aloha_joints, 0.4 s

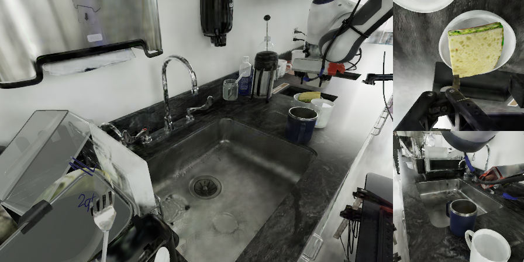R joints -22 13 -19 -125 -37 151 76, 456 -437 120, 2 -46 -89, 100 6 0, 64. Camera 310 518 441, 53 -66 -53, -80 -60 -4
[-0.383, 0.221, -0.323, -2.174, -0.640, 2.642, 1.326, 0.72]

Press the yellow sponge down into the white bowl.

[-0.425, 0.313, -0.272, -2.088, -0.522, 2.650, 1.204, 0.14]
